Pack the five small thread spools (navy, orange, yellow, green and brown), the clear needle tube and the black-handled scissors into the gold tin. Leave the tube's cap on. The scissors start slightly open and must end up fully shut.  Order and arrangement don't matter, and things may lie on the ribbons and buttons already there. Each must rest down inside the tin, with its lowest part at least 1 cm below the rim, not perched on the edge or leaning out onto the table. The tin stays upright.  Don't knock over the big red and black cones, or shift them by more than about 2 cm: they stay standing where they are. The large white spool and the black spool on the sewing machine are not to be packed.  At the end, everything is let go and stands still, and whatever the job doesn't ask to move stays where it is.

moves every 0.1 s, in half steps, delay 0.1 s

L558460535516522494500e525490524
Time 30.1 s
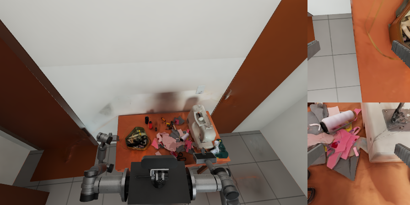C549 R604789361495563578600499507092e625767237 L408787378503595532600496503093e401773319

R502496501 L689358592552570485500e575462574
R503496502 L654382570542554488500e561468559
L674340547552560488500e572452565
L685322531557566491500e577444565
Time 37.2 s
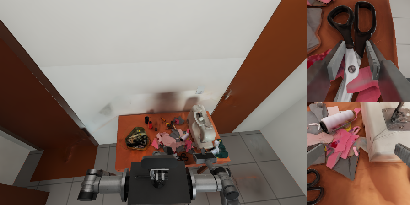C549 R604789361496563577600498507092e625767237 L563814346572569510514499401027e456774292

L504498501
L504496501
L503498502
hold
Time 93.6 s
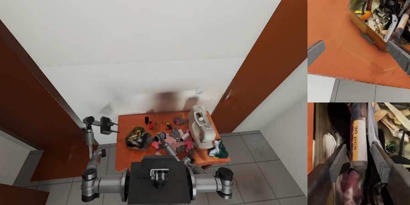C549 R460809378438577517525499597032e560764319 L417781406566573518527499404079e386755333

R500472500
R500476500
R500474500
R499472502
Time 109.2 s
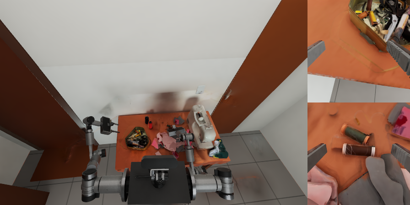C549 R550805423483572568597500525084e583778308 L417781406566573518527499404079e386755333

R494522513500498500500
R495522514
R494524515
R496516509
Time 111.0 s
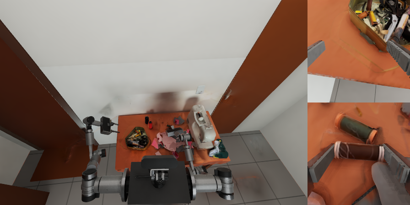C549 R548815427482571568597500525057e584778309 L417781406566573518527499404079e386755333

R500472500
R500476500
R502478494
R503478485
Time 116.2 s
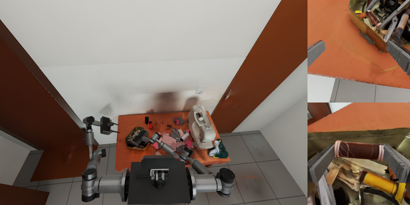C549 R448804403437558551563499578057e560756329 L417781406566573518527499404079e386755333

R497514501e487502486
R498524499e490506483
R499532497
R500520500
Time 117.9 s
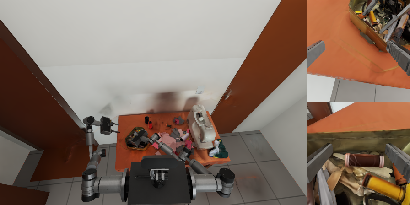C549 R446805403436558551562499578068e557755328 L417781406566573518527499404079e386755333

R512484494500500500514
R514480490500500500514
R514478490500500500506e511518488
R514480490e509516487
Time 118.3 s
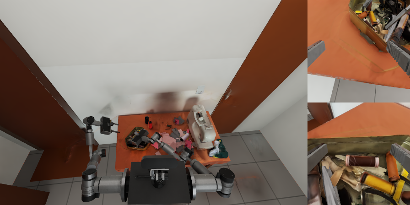C549 R448800402436557551562499578082e561757329 L417781406566573518527499404079e386755333

R510486492
R505494496
hold
hold
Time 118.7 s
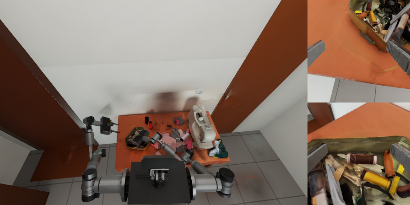C549 R450797401436557551562499578082e562760327 L417781406566573518527499404079e386755333

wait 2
R503500499e500500500
R512496496497504498500e500504493
R529490496495510494500e497508486
R549484500493518493500e499514480
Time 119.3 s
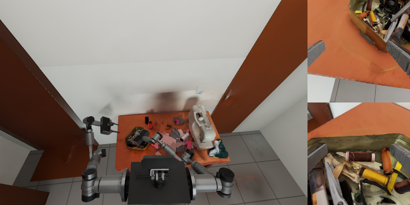C549 R452796400439559552564499577082e562761326 L417781406566573518527499404079e386755333

R572480508491526492500e500516476
R596476516491534492500e499518473
R619476522490542493500e499518470
R635480526489548495500e499516470
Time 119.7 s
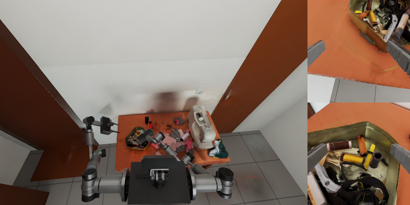C549 R465792402451565558576500564082e562763322 L417781406566573518527499404079e386755333

R641484522489550495500e498514474
R633490512488546496500e500512478
R606494505491536499500e500510483
R565498501496522499500e501506488
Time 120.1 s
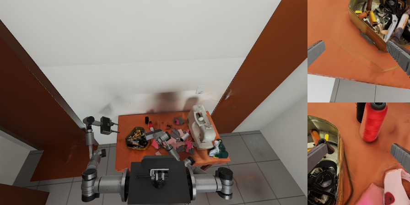C549 R494788407476571566594501534082e562766316 L417781406566573518527499404079e386755333

R526500498498508499500e501502496
R506500499
hold
hold
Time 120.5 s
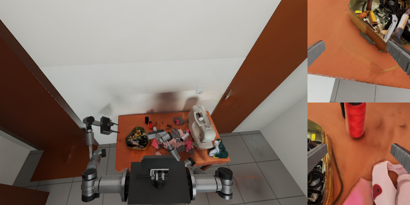C549 R502788407482573566597501525082e562767315 L417781406566573518527499404079e386755333

hold
R516508516498508499500e503498509
R560532554494526498500e514490532
R616552592492544497500e528484554
R657556614493556495500e537476569
R671546611496560495500e539468571
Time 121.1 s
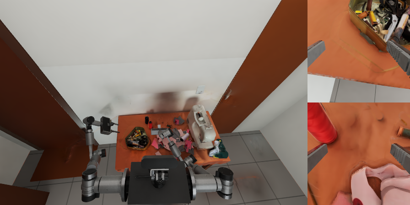C549 R520797419499577564600501501082e565765322 L417781406566573518527499404079e386755333

R653530589499552497500e534470560
R601514555500532500500e523480538
R540502520500512500500e509492516
R507498505
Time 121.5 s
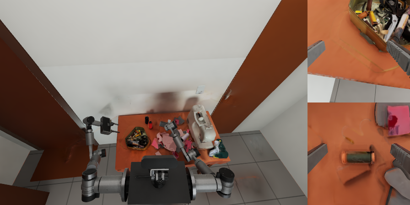C549 R546803435520577560595499470082e571760333 L417781406566573518527499404079e386755333

R500500500
hold
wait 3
R497512501
R497524501
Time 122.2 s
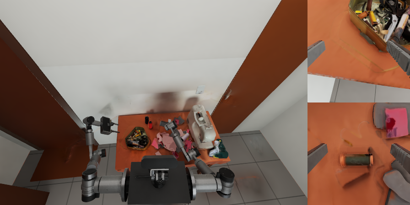C549 R547803436520577560595499469082e572760333 L417781406566573518527499404079e386755333

R497528501500498500500
R497528501500496500500
R498530499
R498524499
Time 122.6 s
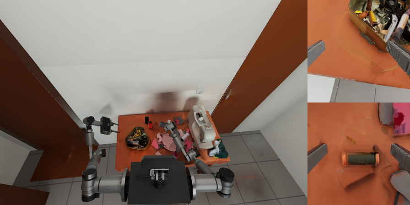C549 R545808436519577561596499471082e572760332 L417781406566573518527499404079e386755333

R500524500
R500526500
R500528500
R500520500
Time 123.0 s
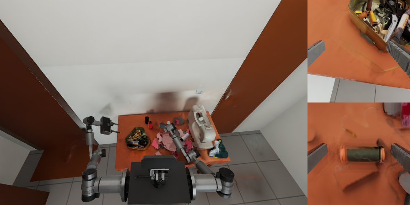C549 R545813436519577561596500471082e572761331 L417781406566573518527499404079e386755333

R500512500
R500506500500498500461
R500502500500498500461
R500500500500500500471
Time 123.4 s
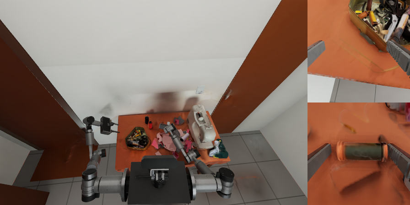C549 R545816436519577561596499472065e572761331 L417781406566573518527499404079e386755333

R500500500500500500484
R500500500500500500487
R500500500500500500487
R500500500500500500487
R502488501
R500476500
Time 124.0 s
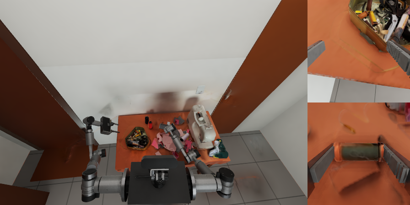C549 R545816436519577561596499472057e572762331 L417781406566573518527499404079e386755333

R500472500
R500476500
R497478493
R495476487
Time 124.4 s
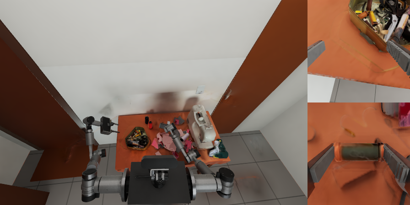C549 R545812435519577561596499472057e572761331 L417781406566573518527499404079e386755333

R494478484
R497478483
R495478482
R494478484
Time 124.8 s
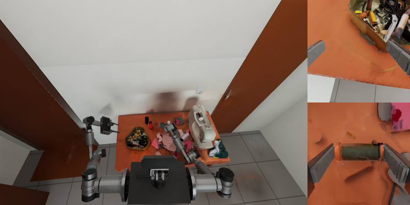C549 R545806433519577561596499472057e572762330 L417781406566573518527499404079e386755333

R494480484
R497488491
hold
hold
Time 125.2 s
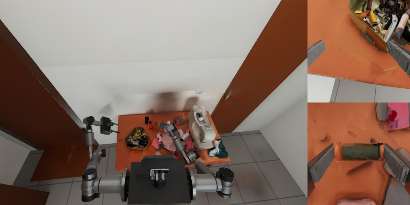C549 R544802430519577561596500471057e571762329 L417781406566573518527499404079e386755333

hold
R455496488500486500490e491500496
R339484452499454502490e469496486
R225468392499422502490e444488476
R313476419501448503490e461492483
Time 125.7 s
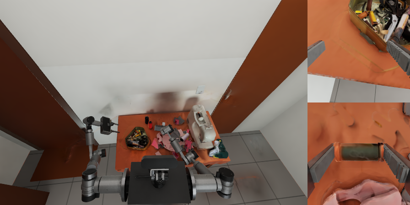C549 R521801422504578563600499495057e567762327 L417781406566573518527499404079e386755333

R317474392501444503490e462490481
R280468347501426498490e453486477
R319470360503438499490e459486479
R433490442501476498490e484496491
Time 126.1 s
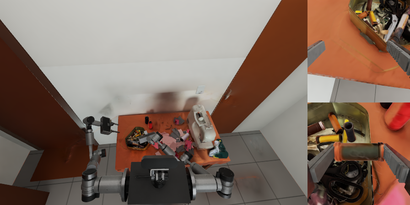C549 R477795396474577558591500541057e558760323 L417781406566573518527499404079e386755333

R488498489
hold
hold
hold
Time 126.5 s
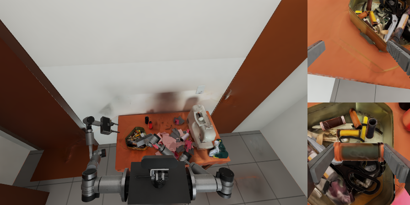C549 R473794391471577557589499546057e556759322 L417781406566573518527499404079e386755333

R497508508
R491516516
R490520518
R490520518
R491516516
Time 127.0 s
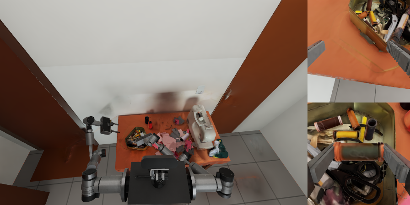C549 R472798395472577557589498546057e555758323 L417781406566573518527499404079e386755333

R491516516
R491518516
R491520516501500503490
R490518518
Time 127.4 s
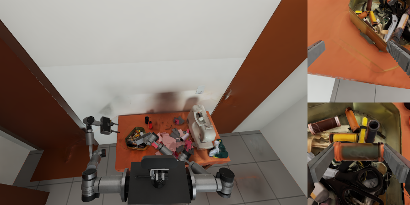C549 R470802398472577557589498546057e554756324 L417781406566573518527499404079e386755333

R491518516
R494520508
R499524502
R500528500
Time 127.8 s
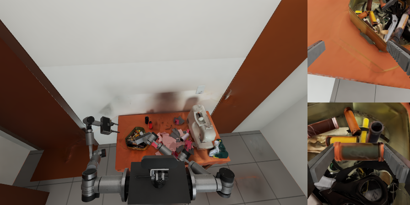C549 R469805401471577557589499546057e554755324 L417781406566573518527499404079e386755333

R500522500
R501514498
R501506498500500500514
R500502500498500499511
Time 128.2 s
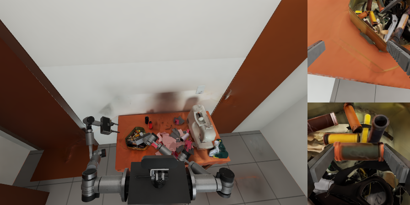C549 R468808401470576557589499547059e554756323 L417781406566573518527499404079e386755333

R500500500500500500505
hold
hold
hold
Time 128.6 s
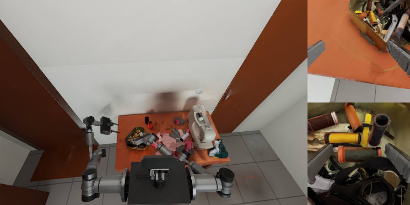C549 R468808401470576557588500547067e554756323 L417781406566573518527499404079e386755333

R500488500
R500476500
R500470500
R500474500
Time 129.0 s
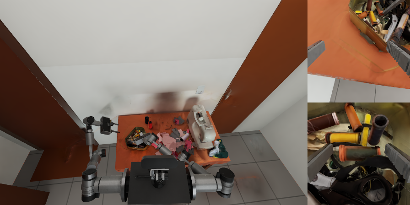C549 R468806400471577557589499546067e554756323 L417781406566573518527499404079e386755333

R502480494
R505482489
R509482484500500500513
R510480482500500500513
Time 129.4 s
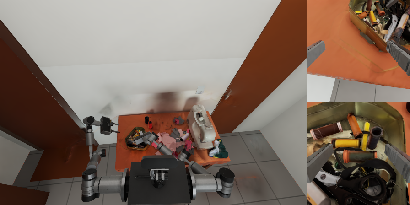C549 R468801400470576558588499547067e554756324 L417781406566573518527499404079e386755333

R510480482500500500506
R505488489
R502496497
hold
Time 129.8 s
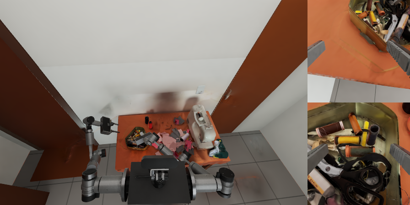C549 R470797397470576557589500547080e555757323 L417781406566573518527499404079e386755333

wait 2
R501496496e499502497
R505484486502498501500e502510490
R509470472503496502500e508522478
R519462465506498502500e509528470
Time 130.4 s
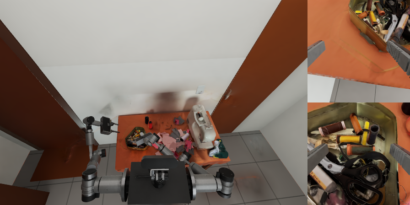C549 R471795394469576558588499548080e556759321 L417781406566573518527499404079e386755333

R529456462508500503500e511532464
R537454465507500505500e512532462
R542460468505502503500e511528464
R537468475e507520469
